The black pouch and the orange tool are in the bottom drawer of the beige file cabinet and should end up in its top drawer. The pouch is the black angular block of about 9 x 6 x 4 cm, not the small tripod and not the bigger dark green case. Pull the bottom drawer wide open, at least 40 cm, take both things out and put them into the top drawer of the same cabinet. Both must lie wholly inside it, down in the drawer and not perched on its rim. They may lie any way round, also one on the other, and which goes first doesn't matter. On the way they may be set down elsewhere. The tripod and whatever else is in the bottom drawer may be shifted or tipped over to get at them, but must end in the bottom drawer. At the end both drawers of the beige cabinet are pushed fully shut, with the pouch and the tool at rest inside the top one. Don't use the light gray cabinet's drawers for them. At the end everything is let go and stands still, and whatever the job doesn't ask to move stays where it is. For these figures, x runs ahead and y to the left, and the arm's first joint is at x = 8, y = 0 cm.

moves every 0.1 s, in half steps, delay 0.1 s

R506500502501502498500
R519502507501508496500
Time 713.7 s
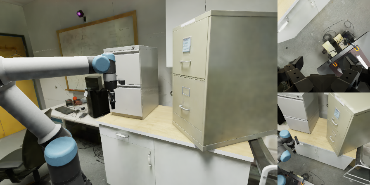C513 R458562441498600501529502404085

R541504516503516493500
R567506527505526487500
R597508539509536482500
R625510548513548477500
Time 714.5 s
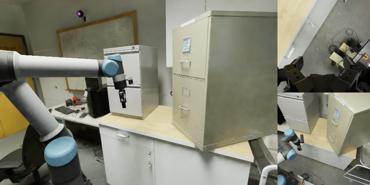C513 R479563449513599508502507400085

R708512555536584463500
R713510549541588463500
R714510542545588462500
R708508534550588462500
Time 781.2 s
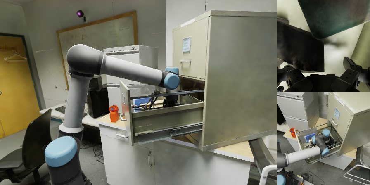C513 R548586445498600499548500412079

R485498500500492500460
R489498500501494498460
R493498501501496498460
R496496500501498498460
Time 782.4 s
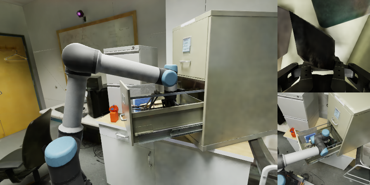C513 R545581443496600501553503415035

R506386491487484510490
R504376495476478512490
R498372495466470514490
R491370496461464517490
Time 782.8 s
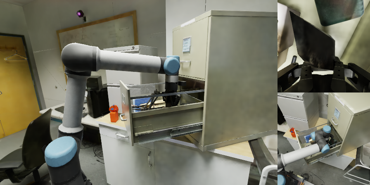C513 R545568442492600497558502418034

R473364493457458515490
R455360488458456513490
R429356483465456507490
R410356477473458502490
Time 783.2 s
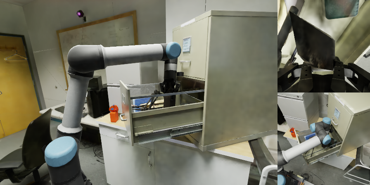C513 R542552441488597479571493430034

R390360473485464494490
R409394479492474493490
R399398477498478488490
R389402477506480485490
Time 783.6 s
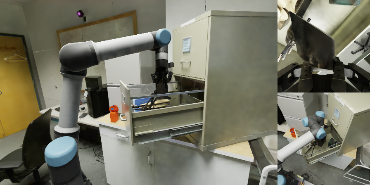C513 R531536439493595469581487442034

R374396475509480482490
R358392478514480480490
R388416483512486486490
R383416485515486484490
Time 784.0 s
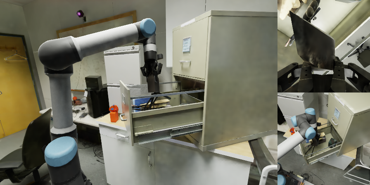C513 R517524436501596472584484449034

R379416490515484484490
R365408493518482481490
R354400498518480481490
R384422499515484484490
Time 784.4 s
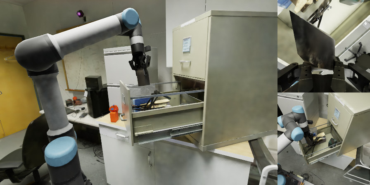C513 R502514435510597478586481453034

R380420504515484484490
R375418510514482486490
R364408517514478486490
R353400523514476486490
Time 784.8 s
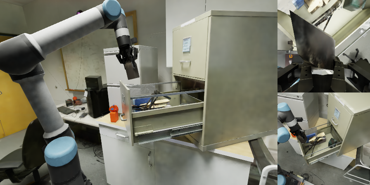C513 R487504436517597485588478458034

R385420519511480489490
R383416522512480487490
R379414527512478487490
R368404533512474487490
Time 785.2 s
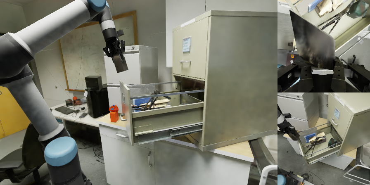C513 R472493438523597492591475466034

R356396537512472487490
R387418528508478490490
R385414529508478490490
R382412530509476488490
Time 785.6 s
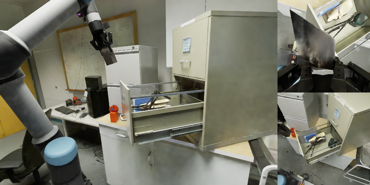C513 R456482443529596499593472475034

R369404536509472488490
R358398538512470487490
R389420529510476491490
R386418527511476489490
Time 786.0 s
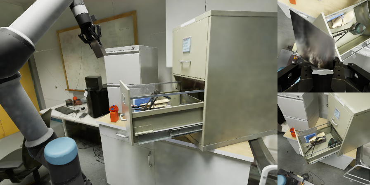C513 R441471447533594506594469484034

R382416526513474490490
R371408526515472489490
R370408523515472489490
R376414519517472490490
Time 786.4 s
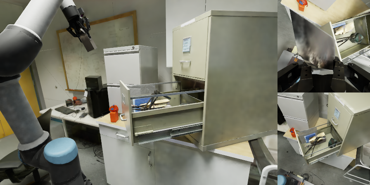C513 R427461450536592514593465493034

R409436511514480493490
R439458506509488495490
R466476504505494498490
R484488502
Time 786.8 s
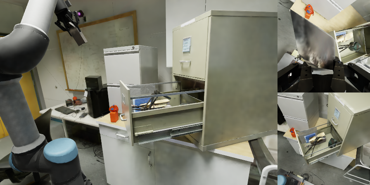C513 R415453452537590523593462499034

R493494501
hold
hold
hold
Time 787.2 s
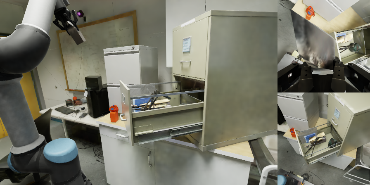C513 R413452452537590524592462500034

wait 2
R503508514500498500490
R502526555496494500490
R503556616492488503490
R505596685485482505490
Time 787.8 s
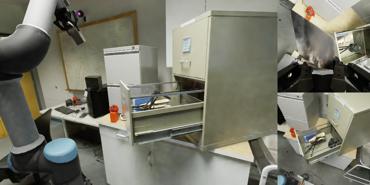C513 R413453454537590524592462501034

R504646754481474510490
R504630715484478509490
R504676754481472510490
R505638687484480507490
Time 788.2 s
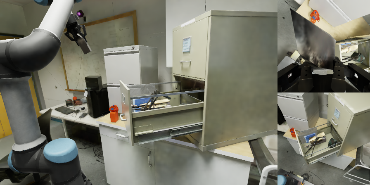C513 R414466479533592521593465511034

R503694730481474510490
R504656674486480507490
R503724719480472512490
R502680667486478509490
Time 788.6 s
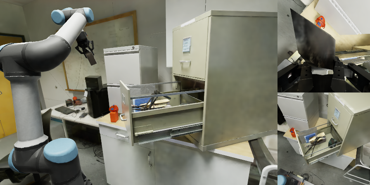C513 R414485504528595517592469523034

R501752703482472512490
R501700653486478509490
R499774680482470512490
R498716633485478511490
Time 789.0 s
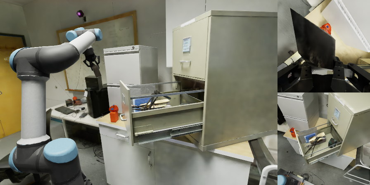C513 R414511526522597513590475534034

R495788651483470515490
R497724611487478512490
R494790618483472515490
R494724584489480511490
